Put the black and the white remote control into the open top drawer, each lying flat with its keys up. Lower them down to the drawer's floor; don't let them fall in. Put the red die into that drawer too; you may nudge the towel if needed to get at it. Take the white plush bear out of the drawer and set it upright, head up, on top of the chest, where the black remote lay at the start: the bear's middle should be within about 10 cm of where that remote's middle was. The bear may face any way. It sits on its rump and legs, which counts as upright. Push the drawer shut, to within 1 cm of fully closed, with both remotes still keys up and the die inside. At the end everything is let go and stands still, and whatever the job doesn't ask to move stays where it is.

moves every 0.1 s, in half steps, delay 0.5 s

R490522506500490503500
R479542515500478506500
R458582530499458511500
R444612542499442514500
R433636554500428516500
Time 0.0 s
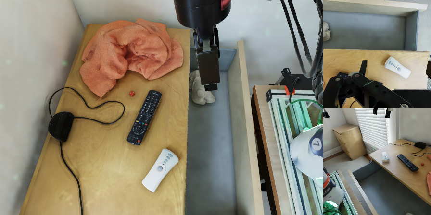C563 R519579309525596486494487401088e618499294

R427648556501422517500
R425650557500418518500
R426648555500416518500
R425646557501414520500
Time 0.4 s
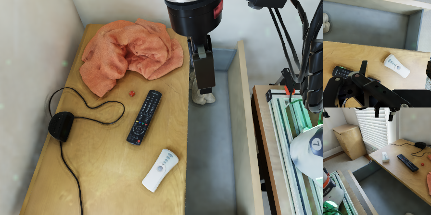C563 R515588311522597488510486402088e614499294

R423644557501414520500
R426636555501418520500
R429630552500422518500
R437612543500436516500
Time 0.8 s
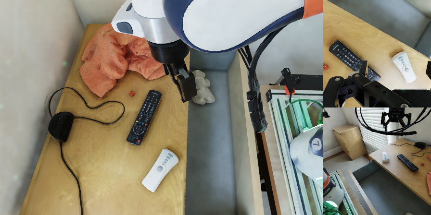C563 R502613320515599495553488416088e600501296

R443596538499446514500
R453568529496460511500
R458546522496470508500
R465522514496482508500
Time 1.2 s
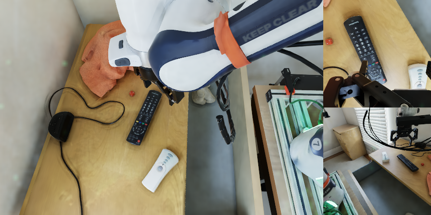C563 R494632326507600500581494441088e588504298

R471506506498490507500
R477498504497496505500
R480496501
R483496501
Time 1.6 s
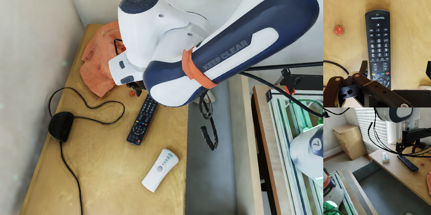C563 R489646331503600501593498463088e578509299

R486496502
R488498502
R491500502
R496502501
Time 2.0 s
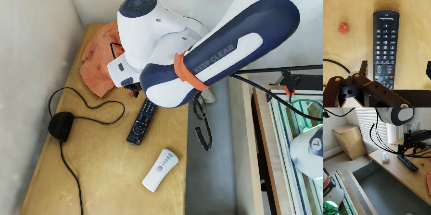C563 R487646331501600501594499465088e576510300

hold
hold
hold
hold
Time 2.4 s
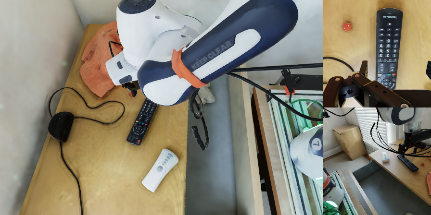C563 R486646332500600500594500465088e575510300

hold
R493516488
R488536476
R483566467500502500495
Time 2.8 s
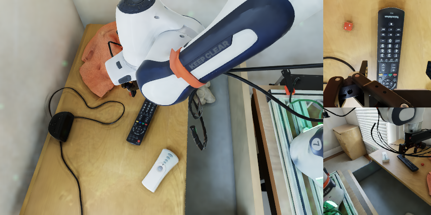C563 R485647331500600500594500466088e573511300

R480592464502502499495
R485596473502504499491
R489594483502504499495
R491570492502506499494
R490548498
R492522499502504499495
R492506499
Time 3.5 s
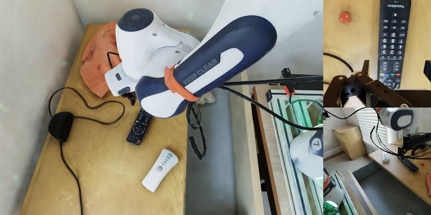C563 R483659326500600499594500467081e568515300

R495498497501504502495
R497498497
hold
R502500496
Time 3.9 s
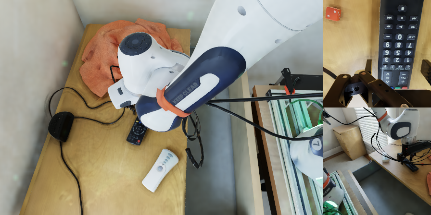C563 R483667326500600499594500466075e563520301

R502500496502504499495
R502500496502502499495
R502500499502502499460
R502500499502500499460
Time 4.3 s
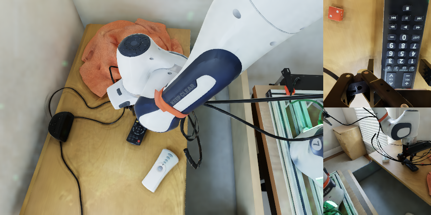C563 R482667326500600500594500466071e562520301

R503500500502500499460
R503500503502498499460
R503500503502498499460
R503500503502498499460
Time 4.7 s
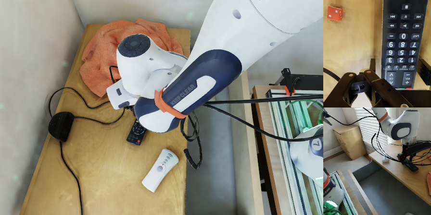C563 R482667326500600500593500464064e562520300

R503500503502498499460
R503500503
R503500503
R503500503
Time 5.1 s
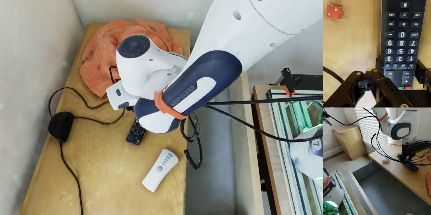C563 R482667325500600500593500464051e562520300

R503500503
hold
hold
hold
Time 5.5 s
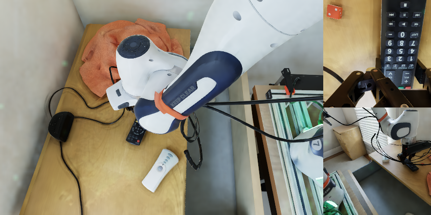C563 R482667325500600500593500465051e562520300

hold
hold
R502476499
R499452498
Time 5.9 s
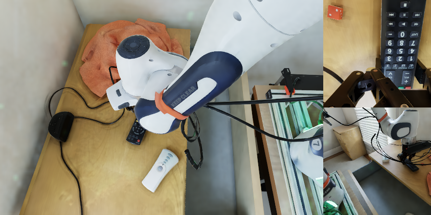C563 R482667326500600500594500465051e563519300

R514410488
R526370475498504501490
R566370445498506501490
R608388417497508503490
R644430395498510501490
R663464387498510501490
R666484387497510503490
R660492389498510507490
